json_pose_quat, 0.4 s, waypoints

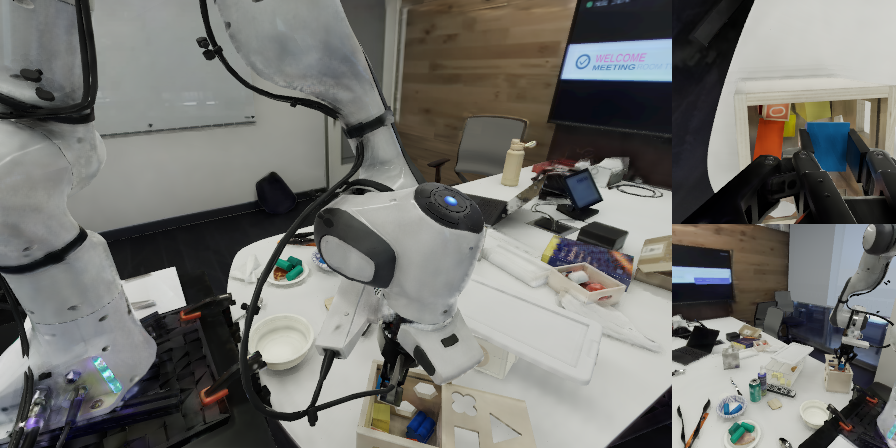R 375 -257 176, 2 21 -98, 75 64 15, 29. Camera 124 -517 628, 47 77 -43, 85 -52 -1
{"arm": {"position": [0.375, -0.257, 0.176], "rotation": [0.033, -0.412, -0.905, -0.100], "gripper": 0.029}}

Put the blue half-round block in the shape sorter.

{"arm": {"position": [0.384, -0.253, 0.152], "rotation": [0.032, -0.406, -0.907, -0.110], "gripper": 0.000}}
